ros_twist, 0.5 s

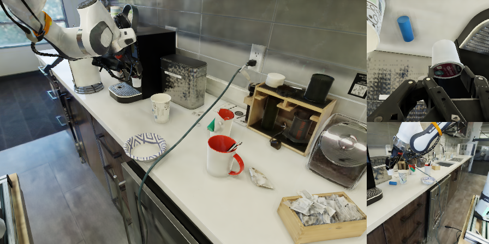R 642 273 180, 50 18 -85, -34 94 0, 44. Camera 239 -579 513, 53 66 -53, 79 -62 2

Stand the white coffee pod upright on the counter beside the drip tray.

twist: {linear: {x: -0.001, y: -0.003, z: -0.139}, angular: {x: 0.00, y: 0.00, z: 0.00}}
gripper: {position: 0.004}
